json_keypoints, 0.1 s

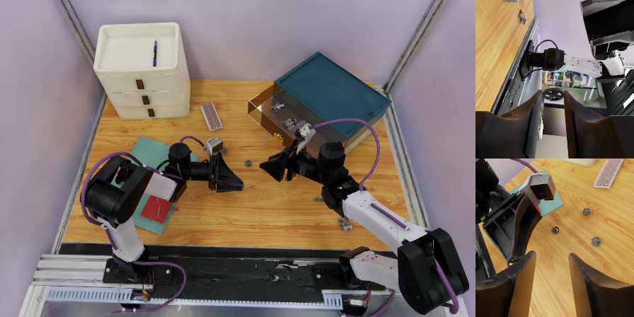R 278 -66 190, 51 84 -18, 75 -54 -38, 40. L 229 16 142, 1 -100 -7, 4 -7 100, 24. Camera -164 1 957, 51 2 -86, 3 -100 -1
{"right": {"points": [216.9, -167.4, 211.2, 255.2, -50.1, 201.2, 300.6, -82.6, 178.0]}, "left": {"points": [227.8, 135.5, 150.4, 230.3, 14.3, 163.6, 228.7, 17.5, 119.4]}}

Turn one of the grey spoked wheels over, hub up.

{"right": {"points": [218.1, -165.2, 190.7, 229.4, -42.0, 189.5, 284.0, -61.7, 174.9]}, "left": {"points": [224.7, 142.4, 148.8, 225.4, 22.0, 164.8, 225.6, 22.9, 127.1]}}
